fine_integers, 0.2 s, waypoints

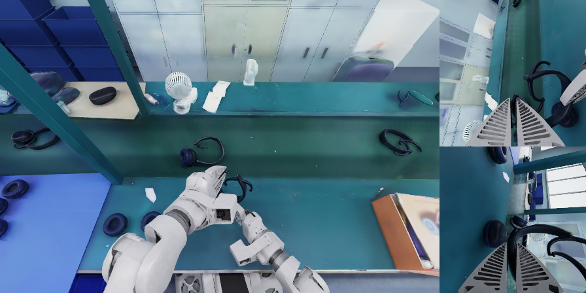R 294 -32 89, 88 36 -31, 31 6 95, 15. L 335 -23 247, 66 -52 -54, -61 7 -79, 8. Base. Camera 80 44 744, 57 -13 -81, -22 -98 0
29416,-3196,8889,12411,17313,13168,1544,33535,-2327,24750,-14712,20808,-13284,829,0,0,0

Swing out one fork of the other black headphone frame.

29405,-3213,8879,12408,17306,13174,0,33937,-1896,25267,-15785,20573,-13930,0,-12,0,-5
